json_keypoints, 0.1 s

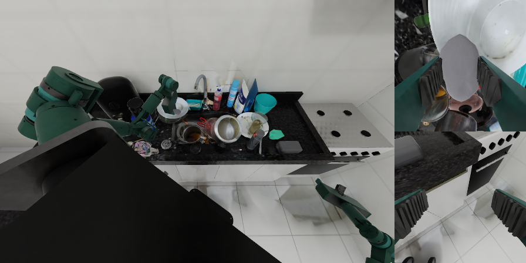R 562 -455 99, 75 2 -66, 1 -100 -1, 80. L 489 561 144, 14 8 -99, 93 33 16, 39. Base. Head 34 56. Camera 50 45 846, 46 32 -83, 56 -83 -1
{"right": {"points": [471.9, -456.9, 178.2, 561.4, -404.9, 99.4, 562.8, -504.9, 98.6]}, "left": {"points": [471.9, 551.1, 262.4, 516.5, 570.5, 148.8, 461.9, 550.8, 139.2]}, "base": [0.0, 0.0, 0.000], "head": [0.600, 0.977]}

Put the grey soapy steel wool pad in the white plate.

{"right": {"points": [471.8, -456.9, 178.2, 561.3, -405.1, 99.3, 562.7, -505.0, 98.7]}, "left": {"points": [495.4, 577.2, 263.9, 538.0, 594.1, 150.4, 492.8, 580.4, 141.6]}, "base": [-0.1, 0.0, 0.000], "head": [0.598, 0.977]}
